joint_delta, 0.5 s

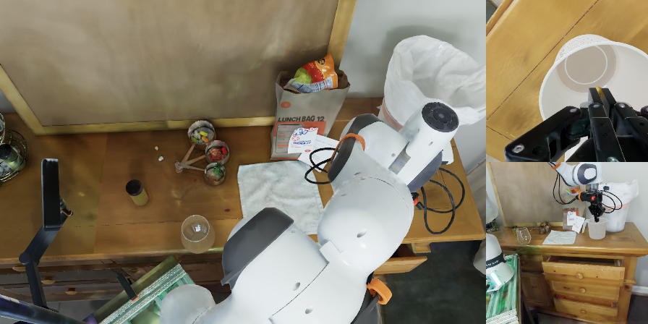R joints -27 18 32 -113 -11 134 3, 628 53 903, 10 7 -99, -16 99 6, 7. Camera 55 -67 1871, 28 35 -89, 79 -62 0

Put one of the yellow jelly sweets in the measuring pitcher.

R527542479508453520537493
